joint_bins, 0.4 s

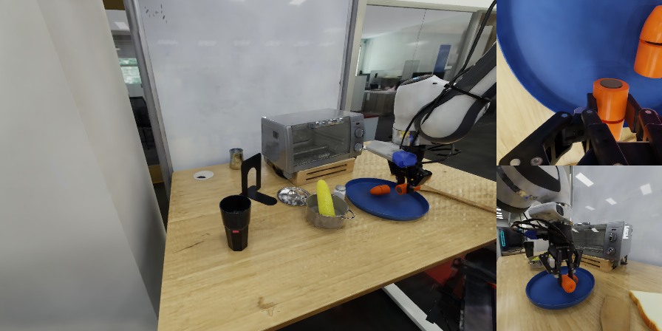R joints -19 5 -11 -147 -24 149 115, 365 -245 51, -13 -17 -98, 82 -58 -1, 32. Camera 305 526 413, 67 -62 -41, -69 -72 -4

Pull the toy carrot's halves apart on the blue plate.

133 119 135 112 159 140 115 2
